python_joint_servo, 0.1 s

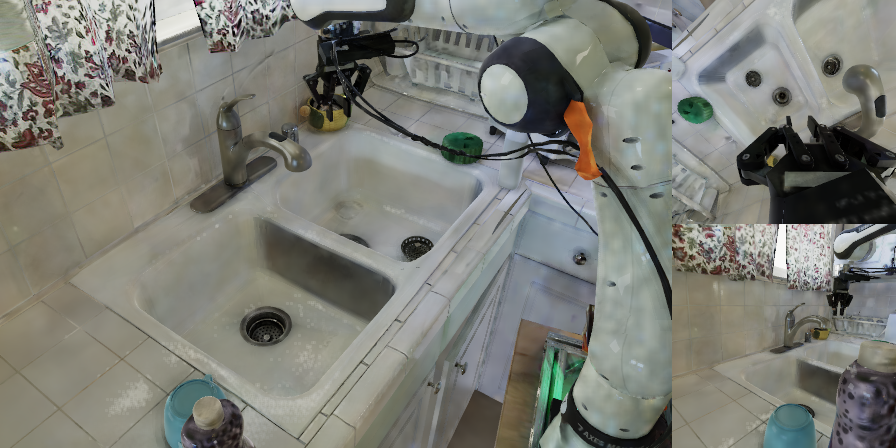R joints -20 24 -15 -78 4 102 11, 583 -361 211, -2 -2 -100, 70 72 -3, 35. Camera 194 579 733, 30 -72 -62, -92 -39 0
arm.servo_j([-0.342, 0.423, -0.263, -1.357, 0.078, 1.776, 0.188])
arm.gripper.move(0.035)

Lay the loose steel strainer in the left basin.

arm.servo_j([-0.338, 0.347, -0.299, -1.551, 0.071, 1.902, 0.285])
